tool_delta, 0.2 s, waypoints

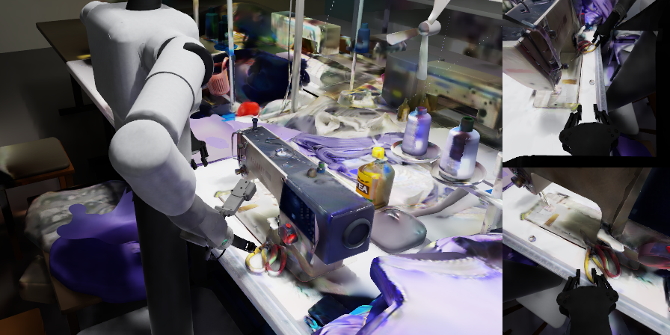R -11 745 958, 36 70 62, 87 -1 -50, 28. L -152 688 1280, 45 61 -65, -82 0 -57, 29. Camera 795, 0 48 88, 100 0 0

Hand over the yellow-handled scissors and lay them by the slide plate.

R499501523501501499499 L500500500500500500499
